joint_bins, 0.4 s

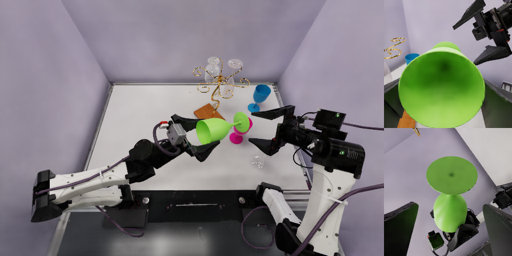R joints -16 51 82 -77 -48 74, 175 -201 379, 65 59 -49, -58 -3 -81, 84. L joints -68 61 44 36 -5 -1, 155 -46 388, 44 -84 33, -89 -45 3, 82. Camera -110 10 853, 51 0 -86, 0 -100 0

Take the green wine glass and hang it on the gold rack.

128 129 128 127 128 128 254 129 128 128 127 129 128 192
